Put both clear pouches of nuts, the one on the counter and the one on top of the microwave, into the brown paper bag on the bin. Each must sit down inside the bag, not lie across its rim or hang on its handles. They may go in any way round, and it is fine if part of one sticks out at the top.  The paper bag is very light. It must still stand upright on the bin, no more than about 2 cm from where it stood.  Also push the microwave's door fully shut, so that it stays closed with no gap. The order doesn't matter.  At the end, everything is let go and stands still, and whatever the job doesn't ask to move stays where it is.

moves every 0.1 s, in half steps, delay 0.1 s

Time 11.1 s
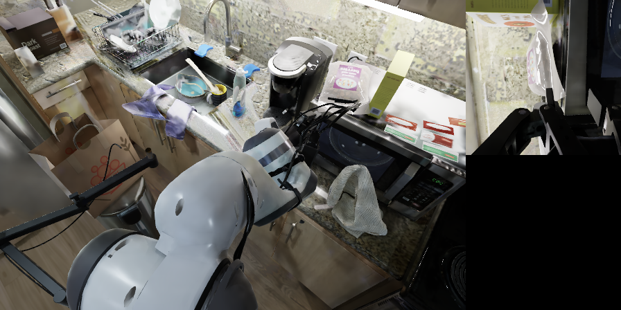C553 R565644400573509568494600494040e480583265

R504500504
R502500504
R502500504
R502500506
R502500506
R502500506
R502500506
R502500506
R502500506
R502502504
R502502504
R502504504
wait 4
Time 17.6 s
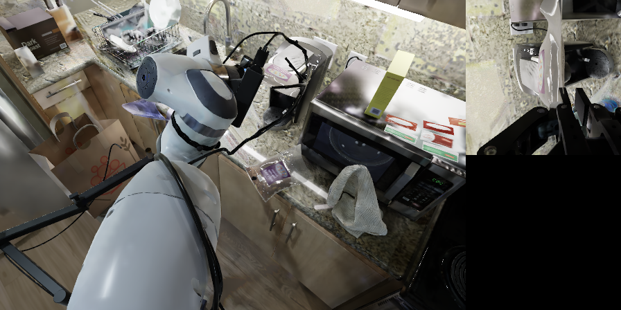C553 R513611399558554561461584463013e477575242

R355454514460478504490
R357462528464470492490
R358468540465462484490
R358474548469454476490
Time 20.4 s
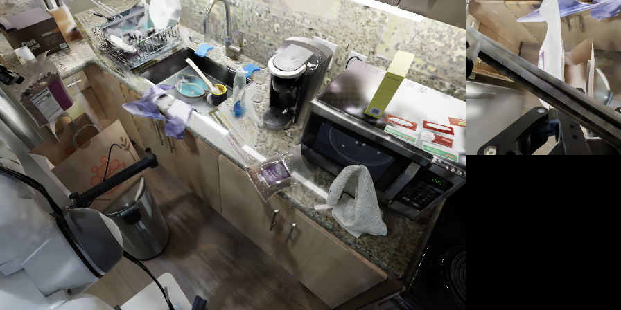C553 R361607398501582558583532454013e433601276

R515484485500504494490
R511494489500504494490
R508498496
R506502502
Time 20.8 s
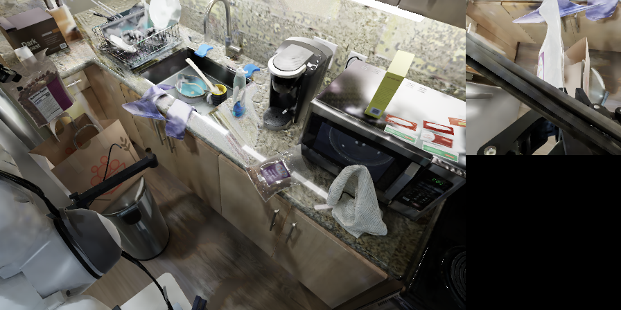C553 R363604395503582557583530452013e432601276

R504502504
R502502506
R500502504
hold
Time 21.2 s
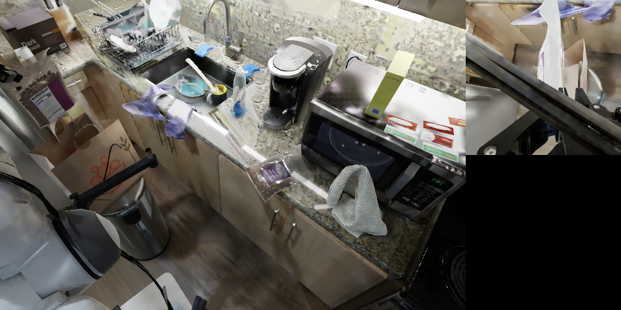C553 R364604395504582557583529452013e432601276

hold
hold
hold
R492530502498500500490
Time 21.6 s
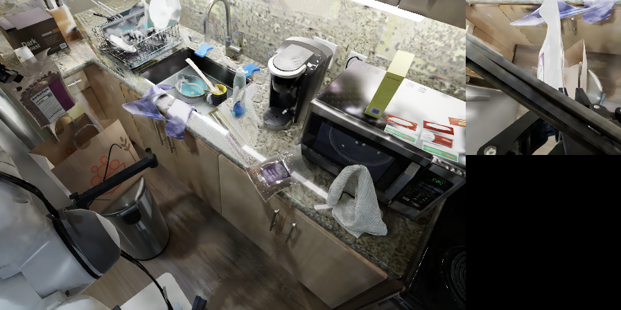C553 R363604396505582557583529452013e432602276

R488564505496500498490
R480600509494500496490
R475624511494500496490
R475634511494502496490
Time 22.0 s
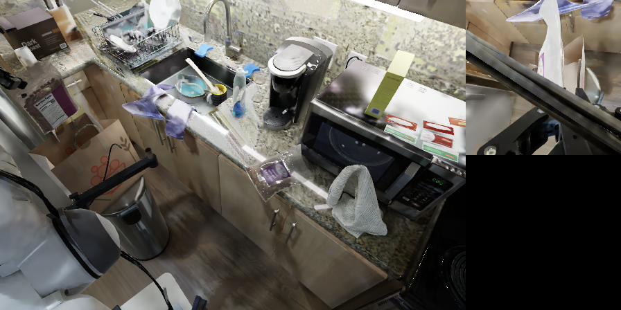C553 R362612397506583555583526452013e431602276

R476634509494502496490
R480632507
R482628507496500498490
R484628507
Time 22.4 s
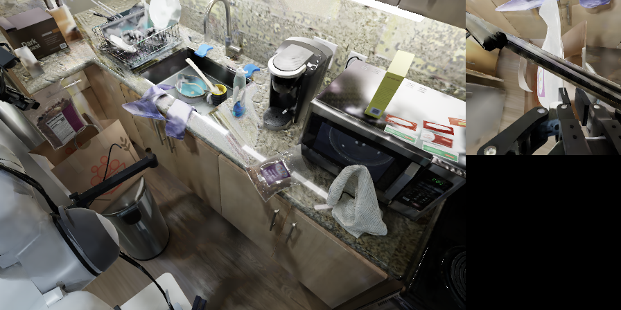C553 R358633399509585552584522450013e430604278

R486628509498502498490
R488628509
R489628511498502498490
R489628511
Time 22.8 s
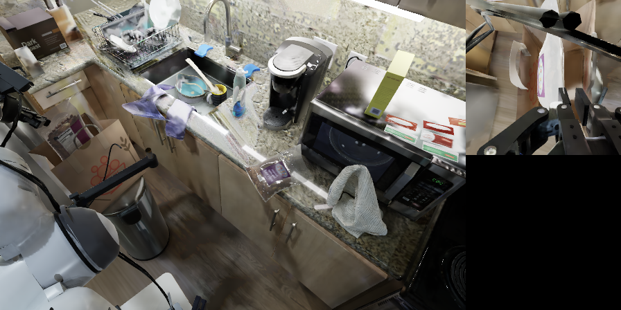C553 R355652401511585551585519450013e428607279

R489628513498502498490
R487622515
R485616517e490548529
R483606523500504500490e486562531
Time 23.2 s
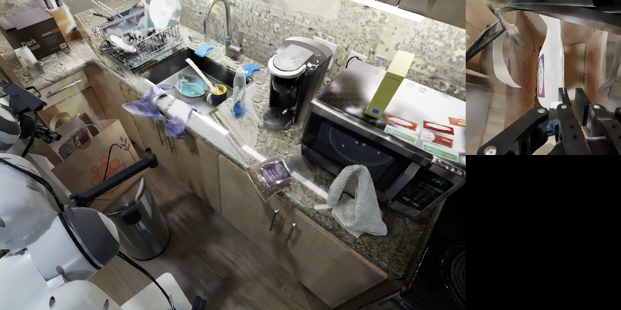C553 R353671403513586549585515450013e426614283

R479600527
R476594535498504502490
R474592539
R480586539
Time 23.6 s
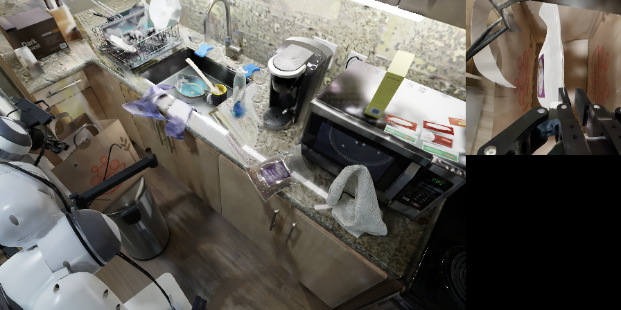C553 R350687406516586549585513449013e422624286

R488582535498502506490
R498570530496500506490
R504560528496500508490
R505548526497498510490
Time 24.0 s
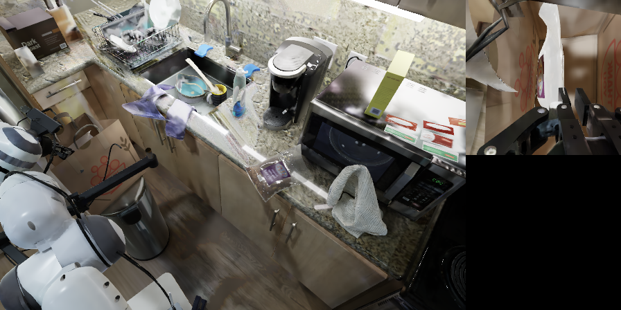C553 R348700410516586549585513449013e420637290

R503544524497496510490
R499528516497496510490
R497516510496498508490
R494506504496498508514
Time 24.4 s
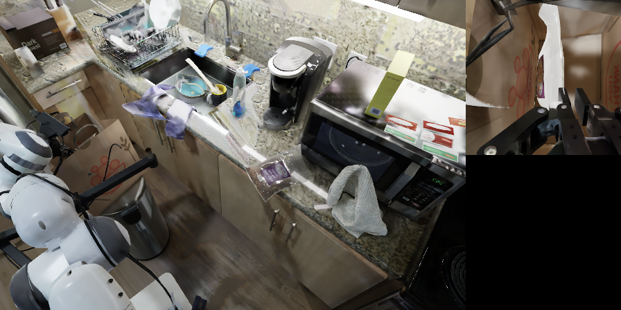C553 R350706413515586549585514449013e420641292

R494502502496498508513
R494502500496498506513
R496504500494498506506
R500514496494498504500
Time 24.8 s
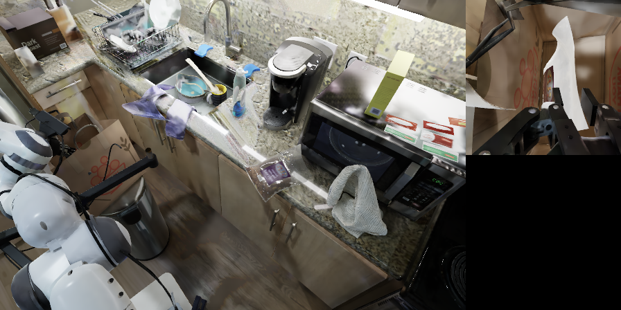C553 R349705414513586550585516450026e420642292

R502518494494500504500e508494506
R502518494
R502514494
R502510496
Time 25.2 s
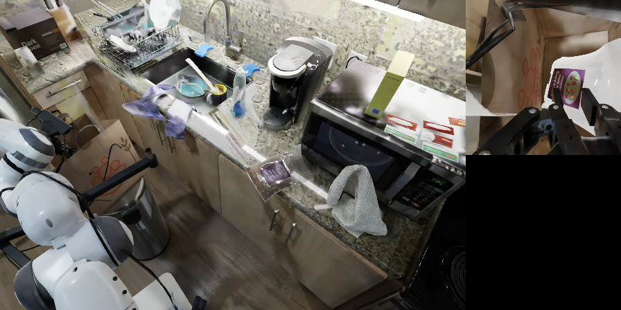C553 R349706414511587547584517449026e421642293

R500504496
hold
R502496498
R502494500
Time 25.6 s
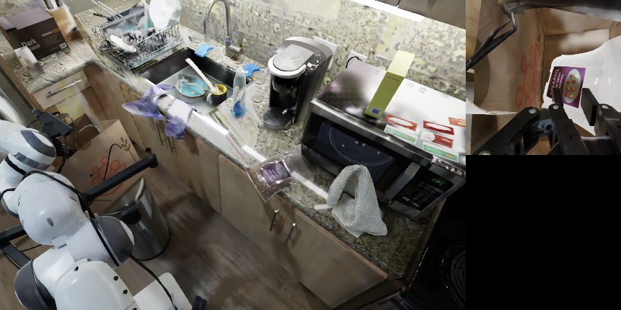C553 R349707414511587548585517450026e421642293

R502494500
R502494498
R502494498
R502496498
R502496498
hold
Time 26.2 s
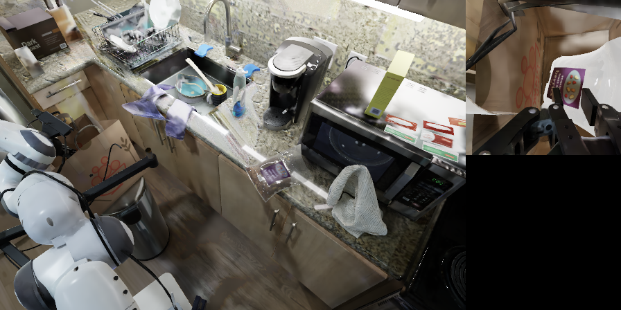C553 R349707414511587548585517450026e421642293

hold
hold
hold
hold
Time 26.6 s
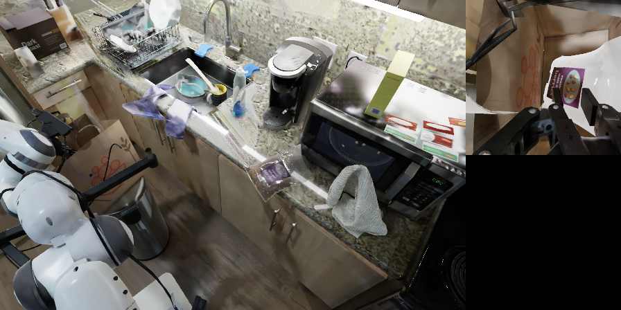C553 R349706414511587548585517449026e421641293

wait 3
R500474494504498500500
R499448490506496502500
R501422484508496504500
R505408480508496504500
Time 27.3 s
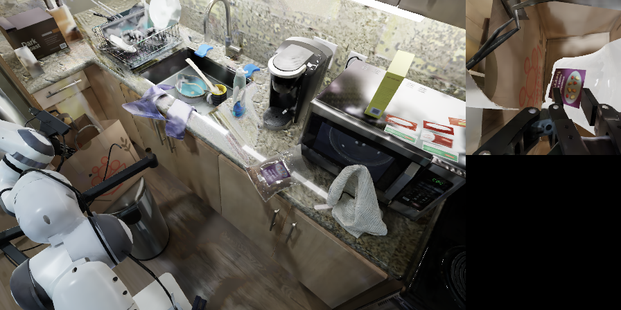C553 R348703414510586550585518451026e422637292

R511384479
R515368483
R517352487
R519346487498498498500
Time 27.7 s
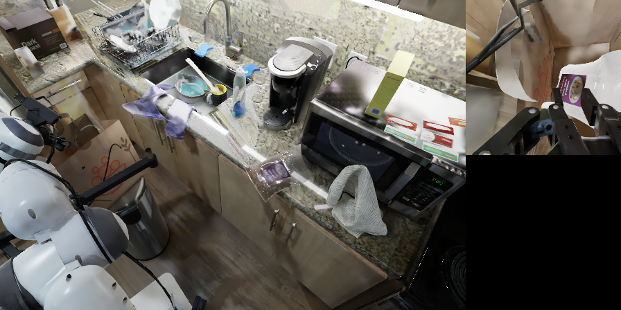C553 R349681412508583554585523452026e425623288

R536348490498500498500
R550352495498502502500
R585368507500508504500
R613384514500514508500
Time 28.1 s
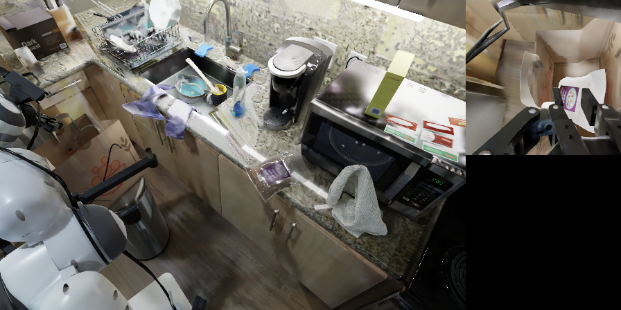C553 R355657413510581557583525451026e429613285

R635400515500518508500
R647408512503522510500
R651416510505524512500e584416465
R653422510509526514500e582422461
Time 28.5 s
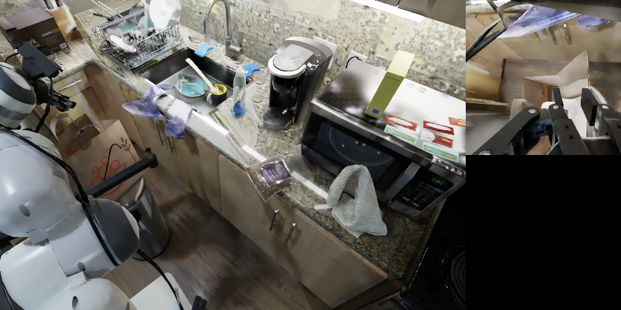C553 R374642417513580559578528444026e438604282

R657436513511528515506
R661448515515532515506
R665466517517534515512
R669478519519536515507
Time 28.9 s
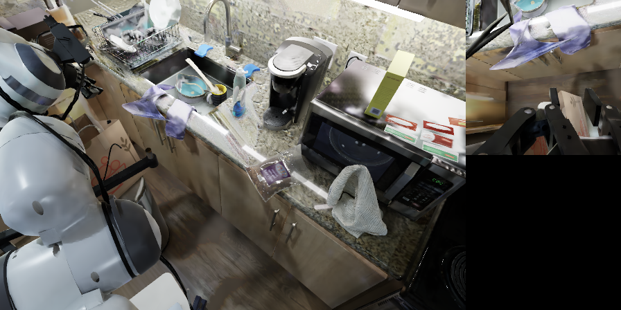C553 R399630420518577561565537434032e449594278

R671488521519538517512
R673490521519538517506
R673488521521538517512
R673486523521538517506
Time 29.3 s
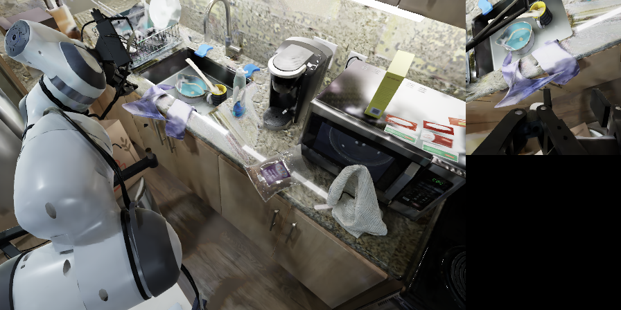C553 R427628424525573564548548426046e457588272

R671492515523538517511
R671496509523540517505
R666512491523540517509
R663522477523542519505
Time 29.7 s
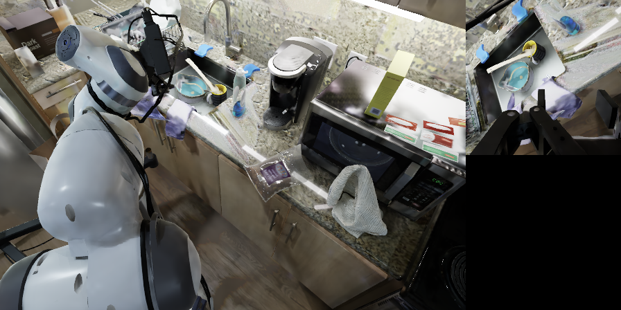C553 R455627426534568565527559424057e463585268

R654540454523540519505
R645552438523540517500
R632564417523538517500
R619572405521536517500
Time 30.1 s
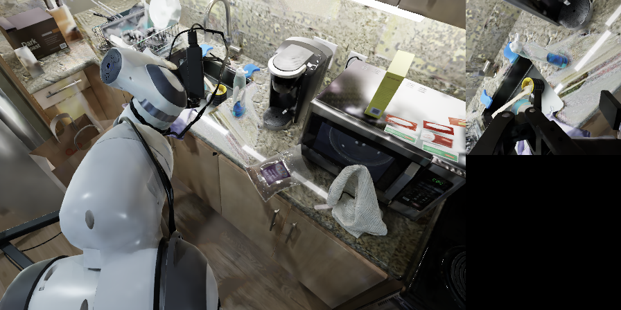C553 R481634420544564563505568427063e469581263

R610576396521534517500
R606578392521534517500
R606576392521534517500
R608576394521534517500
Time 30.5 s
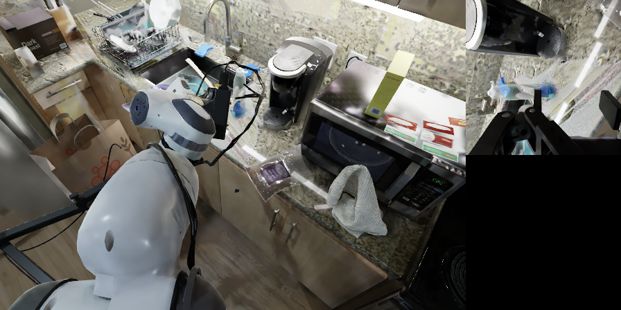C553 R499648404552562560486575435063e473578254

R603580398521534517500
R597586403521534515500
R566598420521532513500
R537608436519528511500
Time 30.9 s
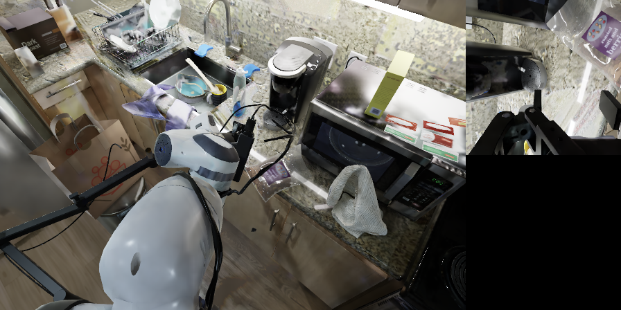C553 R515664387558560555469579447063e476576247

R502616460517524509500
R483622479514522507500
R478614495512520503500
R476602509510518501500
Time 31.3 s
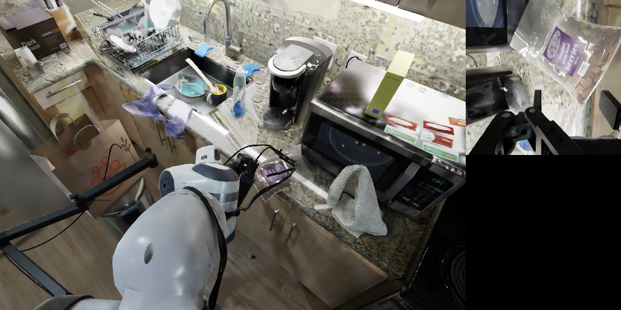C553 R514684375559561552457579457063e476577249

R487562523508512498500
R500526532506508494500
R510496536506504492500
R514482539506502492500
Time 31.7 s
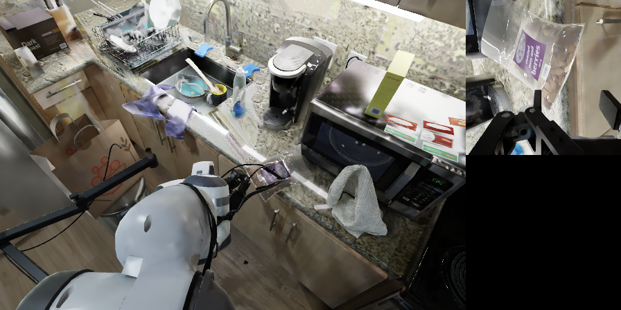C553 R510697372560562550452578460063e475579256

R514480539506502492500
R514480539504502492500
R512484535504502494500
R506492530
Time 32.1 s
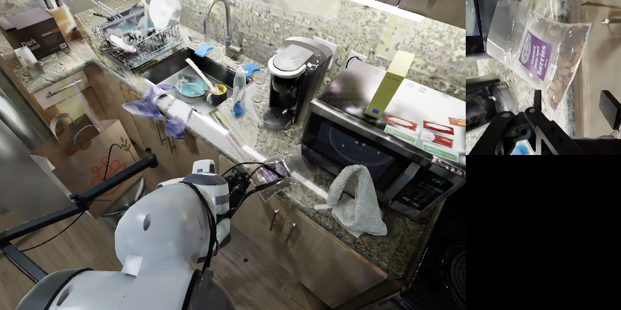C553 R511695374562560550453580462063e474579256

R503500518
R502504508
hold
hold
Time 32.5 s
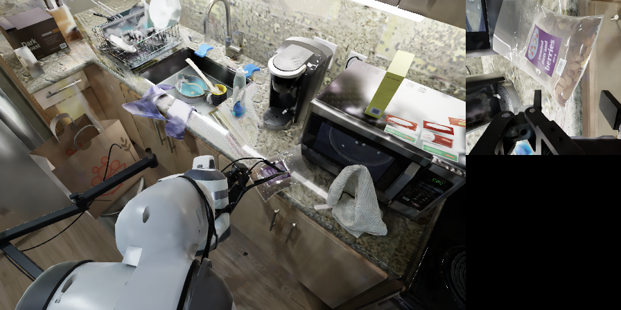C553 R512695377563559551455581463063e474580259

R500498496
R500498496
R500498496
R500498496
R500498496
R500498496
R500498496
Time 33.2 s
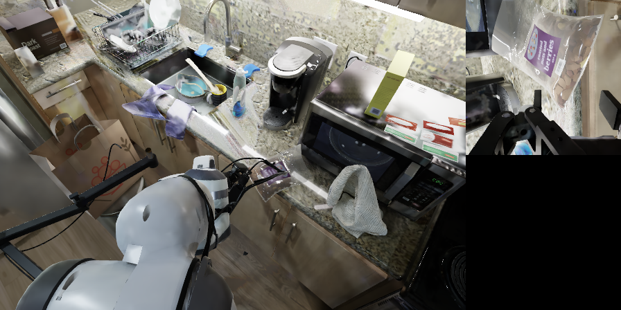C553 R512695377563559550454581463063e474580259

R500496496
R500496496
R500496496
R500496496
R500498496
R500498496
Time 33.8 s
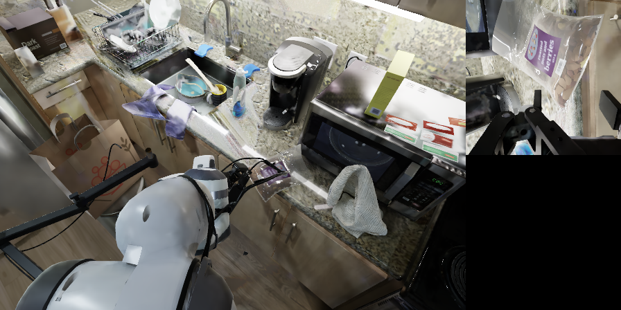C553 R512695377563559550454581463063e474580259

R500500496
R500502496
R500502494
R500502496
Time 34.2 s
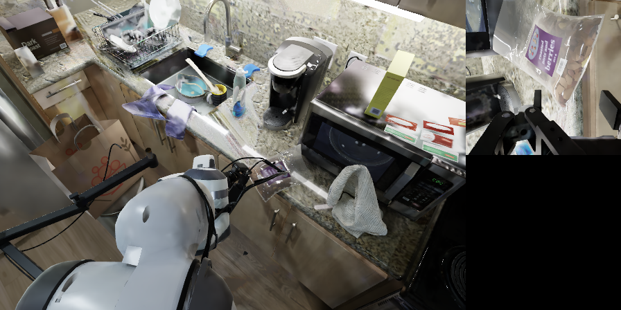C553 R512694377563559550454581463063e474580259

hold
hold
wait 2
R500512508509508489500
R499524518519518481500
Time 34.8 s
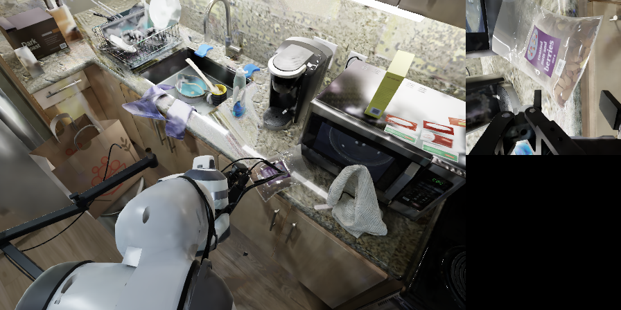C553 R512694377564559550454581463063e473580259

R494540530531528472500
R485556547538532468500
R481564561542532464500
R482568573544532464500
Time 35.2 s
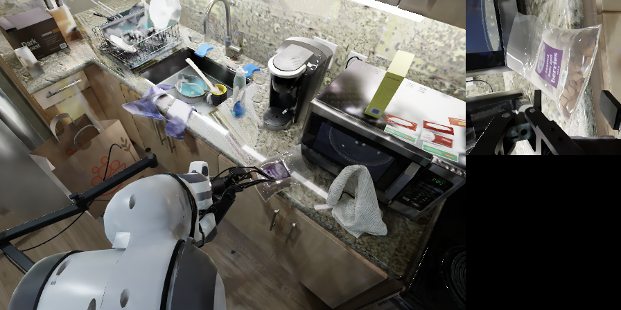C553 R513698376580541544463591482063e468584268

R502568578540528468500
R520568581537526474500
R542556576525518483500
R558544571518510491500
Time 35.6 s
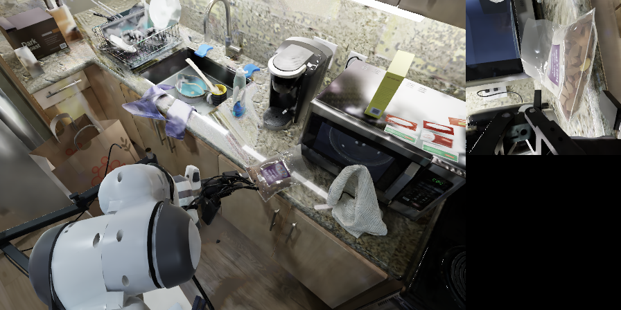C553 R514704383590521538477597501063e461595283

R557532561512504497500
R555520551510502499500
R547520550508498502500
R541522550506496502500
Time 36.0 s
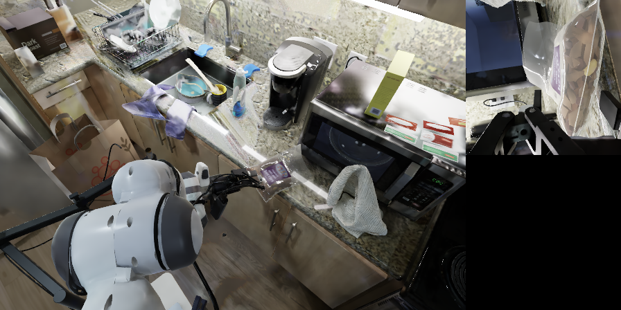C553 R522706386592518534479598504063e461601289

R529526547506494502493
R518530543506494502493
R510526540506492500460
R506520538506492500460
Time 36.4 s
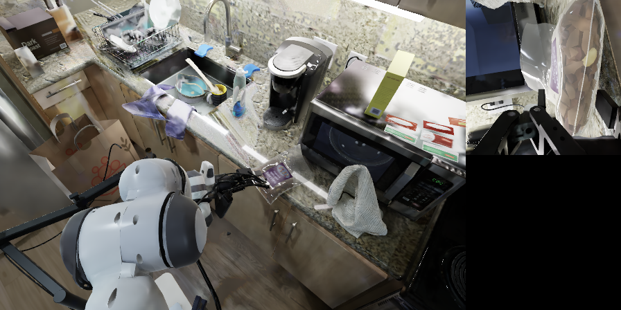C553 R525708388592519534478598505055e462602290

R504518536506492500460
R504512536506494500460
R504508536508494500463
R504508536508494500463
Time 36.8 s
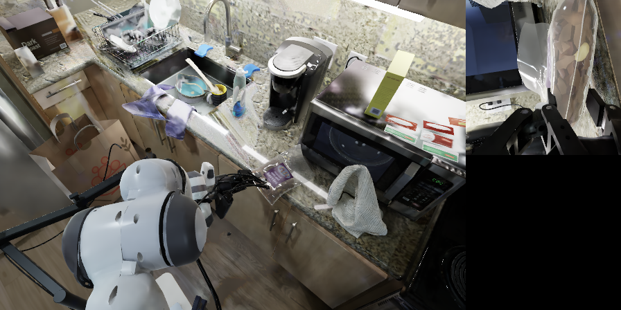C553 R525709388592519534478598504037e462603291

R506508536506494500463
R506506534506494500490
R506504534506494500490
R506504532506494500490
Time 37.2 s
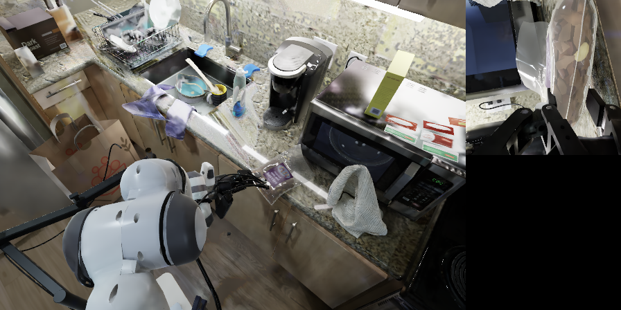C553 R525710388592519534478598505037e462603292

R506504532506494500490
R506504532506494500490
R506504532506494500490
R506504532506494500490
R506504532506494500490
R506504532506494500490
R506504532506494500490
R508504532504494500490
R508504532504494500490
R493484520504494500490
R480462509504494500490
R466438496502490500490
R453412485498484500490
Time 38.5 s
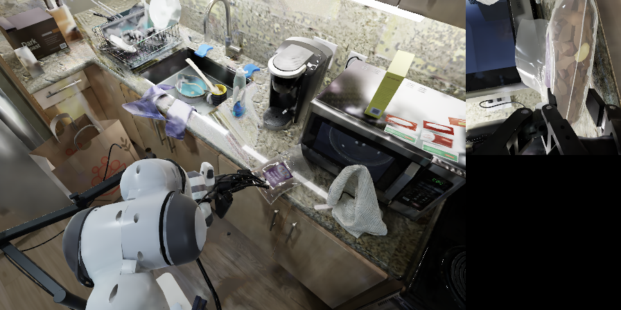C553 R524709389592519535478597505037e462602291

R440378467488466501490
R433356448478452501490
R433338440472446506490
R436326431468446508490
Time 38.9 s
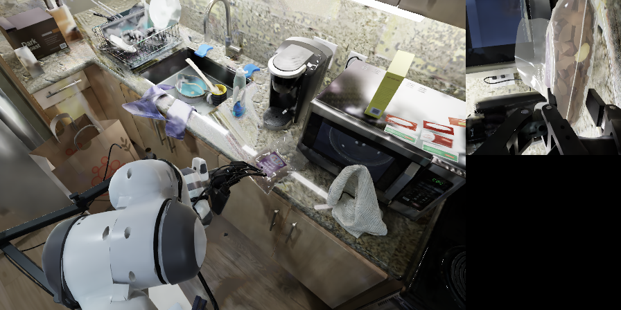C553 R517696391585521548478598497037e464593280

R443316449467456516490
R446314467467466522490
R456314492467476528490
R459318512468484530490
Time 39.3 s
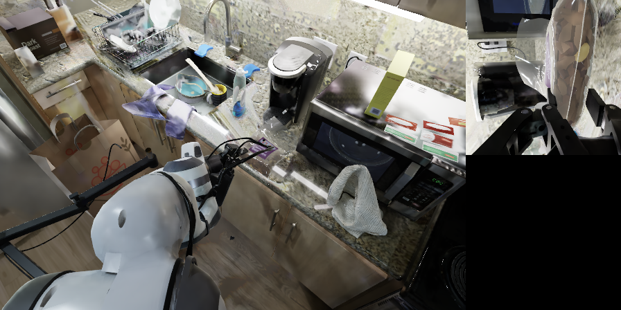C553 R510671388571537560472593476037e472579255

R454326533468484530490
R447330549469482528490
R425346562467474520490
R404356571467466514490
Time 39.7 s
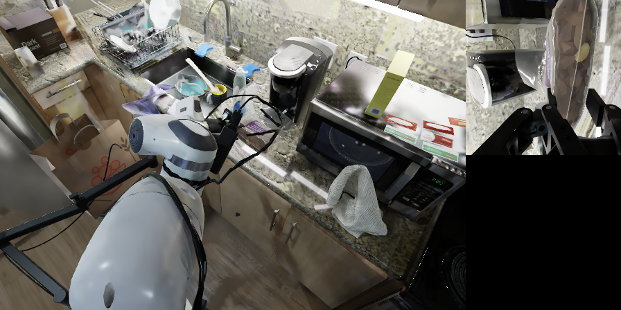C553 R505645391559558555459581459037e475575243

R376380573466454504490
R358400576466446496490
R342426579467438488490
R332444579469434484490
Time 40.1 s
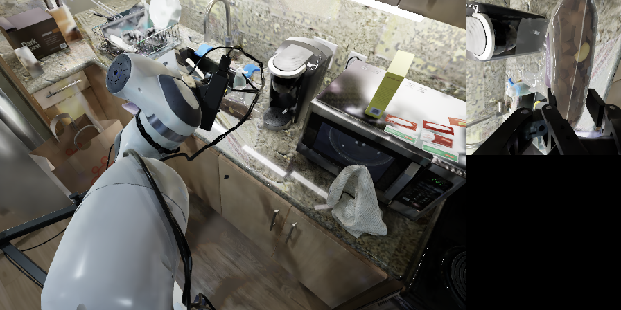C553 R489627399544569557468571438037e474576244

R326456576471432480490
R324460570473430479490
R321462558475430479490
R318462548475432479490
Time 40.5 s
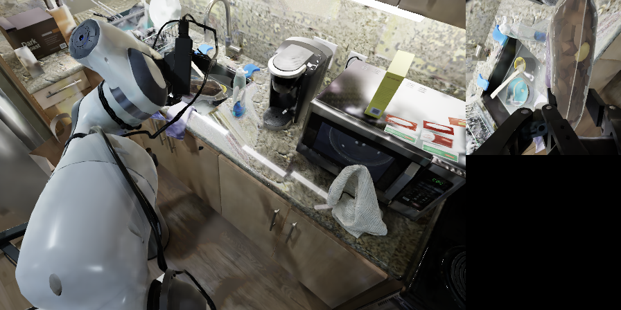C553 R464621408529575560500563422037e469577252

R315466532477434481490
R311468520477434481490
R312474502477438483490
R313478490479440485490
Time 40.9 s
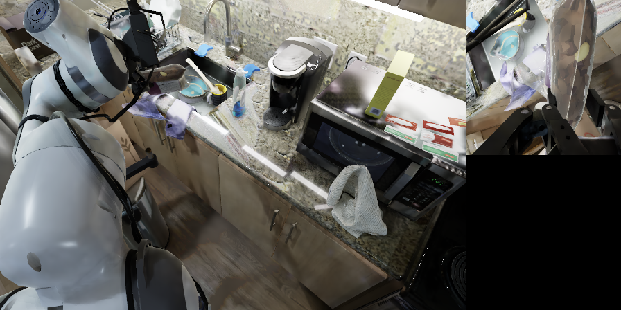C553 R438617411517579558533551421037e463580259

R314482474481444487490
R318486462481448489490
R319490452481450489490
R321490448481452489490
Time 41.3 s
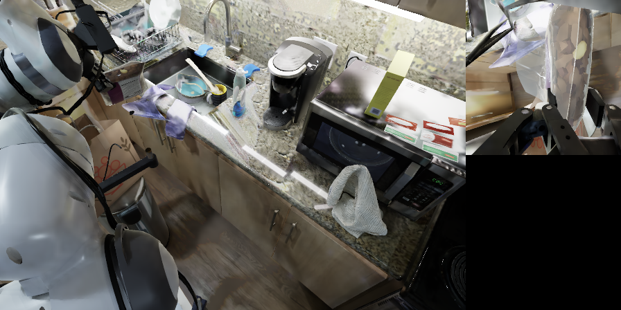C553 R411616405508584554558540429036e457583263

R323492446483452491490
R323492444483452491490
R325494443481454491490
R325492445481454491490
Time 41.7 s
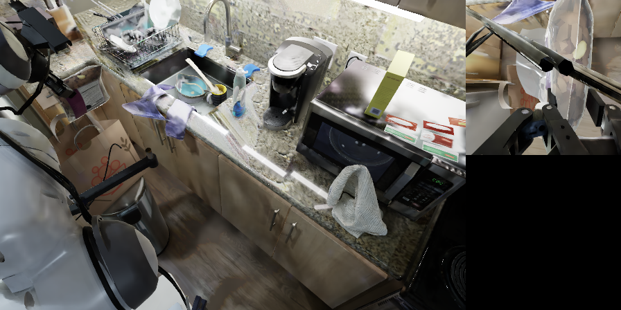C553 R387616395502588548576530443036e450586266

R341492455484460495490
R358494464486464497490
R403494483490476501490
R442494497494486502490
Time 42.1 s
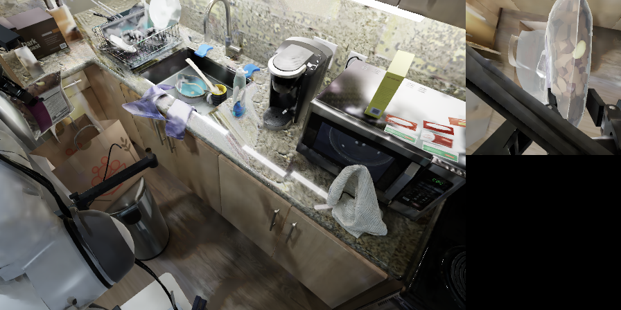C553 R366616387499591541588521457036e440594272

R468494506496492504490
R480492503498496504490
R484490499498496504490
R484492495498496504490
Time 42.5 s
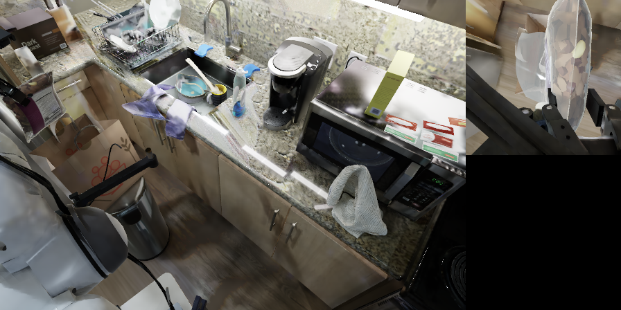C553 R362616388498592540589520459036e435599276

R484492493498496504490
R488494495
R492496496
R496498498
